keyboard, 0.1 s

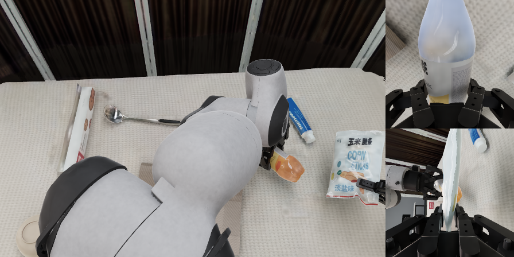R 417 728 272, -80 35 49, 38 92 -3, 16. L 225 803 385, 25 96 -16, 65 -4 76, 55. Camera 878, 0 86 51, 100 0 0

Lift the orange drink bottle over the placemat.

R> x1 L> a9 r3 s1 i3 e3 l1 x21
